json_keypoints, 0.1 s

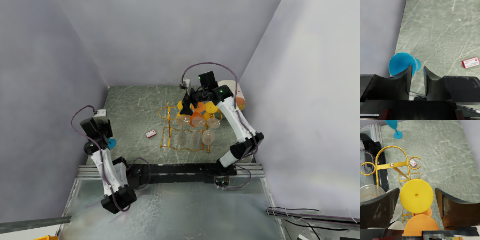R 279 -49 337, 17 82 -55, 98 -21 -1, 87. L 198 393 201, 78 22 -59, 20 -97 -11, 27. Camera -193 1 961, 52 -4 -85, -2 -100 4
{"right": {"points": [258.9, -147.4, 402.8, 226.5, -37.9, 337.8, 331.2, -59.9, 336.8]}, "left": {"points": [105.0, 366.3, 271.8, 202.8, 370.6, 198.6, 193.5, 415.9, 203.7]}}

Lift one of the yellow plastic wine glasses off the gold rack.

{"right": {"points": [258.8, -147.4, 402.8, 226.4, -37.8, 337.9, 331.1, -59.8, 336.8]}, "left": {"points": [101.4, 364.6, 281.5, 201.9, 370.1, 212.0, 192.2, 416.3, 217.9]}}
